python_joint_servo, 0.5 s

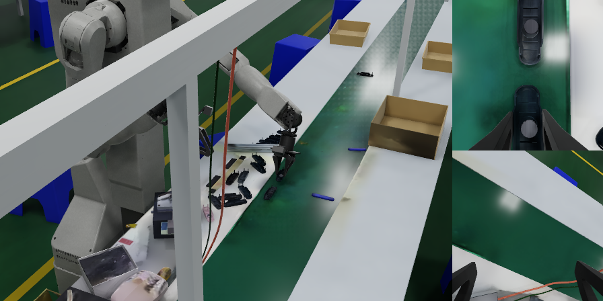R joints 14 8 -8 140 69 -46 67, 453 -244 318, 79 1 -61, 32 -86 40, 89. L joints 27 41 -50 -83 -6 18 62, 544 168 34, 1 -46 -89, -100 -1 -1, 27. Camera 1150 -1560 1169, -38 78 -49, 90 44 0
right.servo_j([0.239, 0.133, -0.137, 2.447, 1.211, -0.798, 1.176])
right.gripper.move(0.089)
left.servo_j([0.472, 0.719, -0.866, -1.441, -0.110, 0.322, 1.084])
left.gripper.move(0.027)

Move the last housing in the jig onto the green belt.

left.servo_j([0.469, 0.710, -0.870, -1.427, -0.113, 0.309, 1.073])
left.gripper.move(0.021)
